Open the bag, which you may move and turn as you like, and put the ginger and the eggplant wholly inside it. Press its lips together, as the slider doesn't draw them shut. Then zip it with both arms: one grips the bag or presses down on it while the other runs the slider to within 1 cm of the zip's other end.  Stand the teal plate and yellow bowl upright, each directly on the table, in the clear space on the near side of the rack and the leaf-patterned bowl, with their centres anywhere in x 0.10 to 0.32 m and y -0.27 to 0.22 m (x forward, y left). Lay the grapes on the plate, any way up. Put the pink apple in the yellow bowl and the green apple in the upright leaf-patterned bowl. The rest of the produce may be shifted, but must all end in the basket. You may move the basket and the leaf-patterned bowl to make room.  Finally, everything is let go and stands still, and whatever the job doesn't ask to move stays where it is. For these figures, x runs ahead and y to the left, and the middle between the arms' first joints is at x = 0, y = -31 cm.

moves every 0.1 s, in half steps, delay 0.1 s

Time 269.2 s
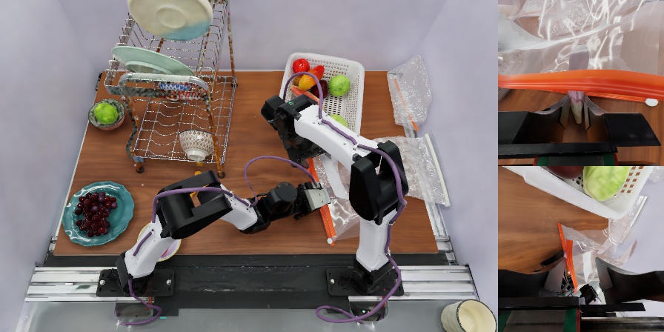C561 R551710371548584527584448514064 L553735353585533541534524409026

L505494496
L505494496
R499504498 L505494496
R499504498 L505494496
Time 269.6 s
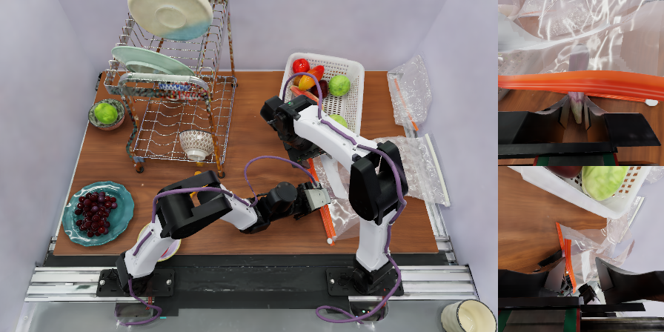C561 R551709371549583527583447515064 L553735353585533541534524409026

R499504498 L505494496
R499504498 L505494496
R499504498 L505496496
R499504498 L505496496
R499504498 L505496496
R491504498498500501505 L503496497
R485502498498500501505 L504496499
R479502498498500501509 L503496497
R475496499501502502506 L504496499
R480502502 L504496499
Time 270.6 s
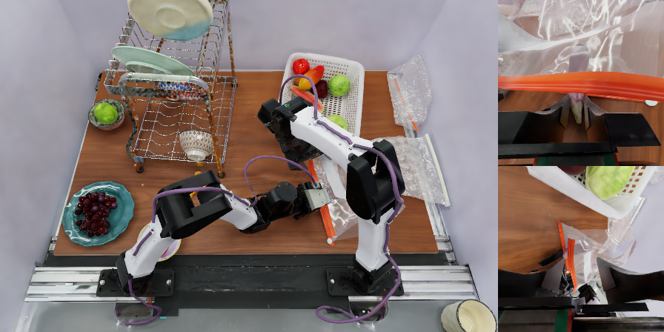C561 R550711371549583526582446517072 L553735353585533540534524409026

R487510504503504503500 L504496499
R497520503503504503500 L504496499
R499530504 L504496499
R508530506 L504496499
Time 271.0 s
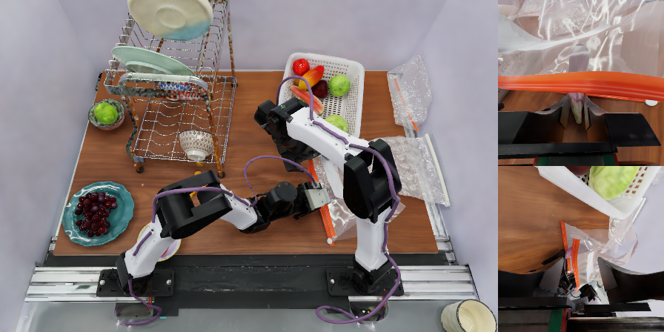C561 R549713370550583526582445518074 L553735352585533540534524409026

R513522509503504503500 L502496499
R516516512504504505500 L502496501
R512508511504502505500 L502496501
R516502512504504505500 L502496501
